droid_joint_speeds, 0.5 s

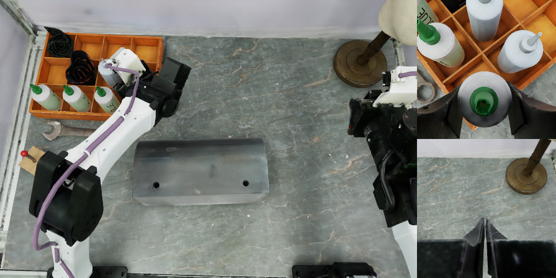R joints -1 65 54 -10 0 0, 378 -310 263, 93 -1 -36, -1 -100 1, 0. L joints -27 124 97 -40 -55 -65, 483 195 100, 57 62 -54, 75 -66 3, 50. Camera 116 2 866, 29 0 -96, -1 -100 0

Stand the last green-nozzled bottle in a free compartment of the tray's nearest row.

[0.00, 0.00, 0.00, 0.00, 0.00, 0.00, 1.00, 0.00, 0.05, -0.10, 0.11, 0.00, 0.00, 0.90]
